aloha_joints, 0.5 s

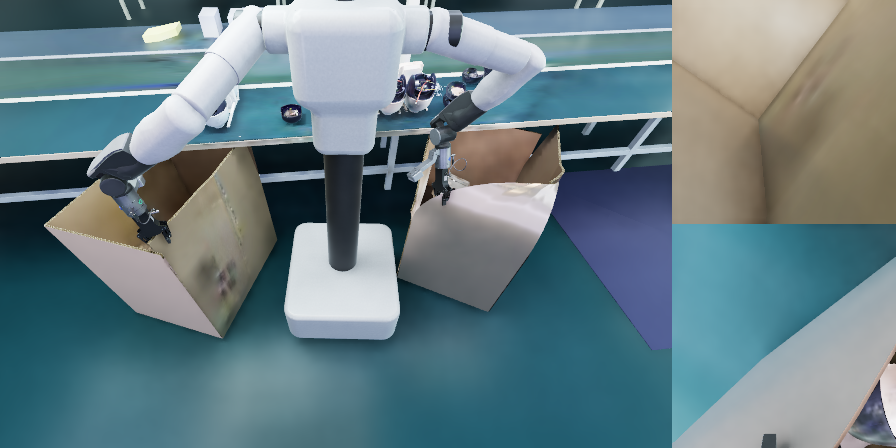R joints 33 67 -106 -95 -16 17 47, 57 -383 -158, -35 -15 -93, 85 37 -38, 25. L joints 71 25 -49 -64 -12 27 -57, -233 580 -74, -5 -13 -99, 40 -91 10, 29. Camera -863 -5 748, 66 3 -75, 3 -100 -1
[1.234, 0.445, -0.847, -1.121, -0.210, 0.475, -1.002, 0.41, 0.571, 1.177, -1.846, -1.653, -0.281, 0.298, 0.816, 0.36]

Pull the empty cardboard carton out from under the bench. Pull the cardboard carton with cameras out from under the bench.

[1.249, 0.407, -0.853, -1.125, -0.216, 0.460, -0.998, 0.23, 0.523, 1.189, -1.884, -1.714, -0.319, 0.361, 0.785, 0.20]
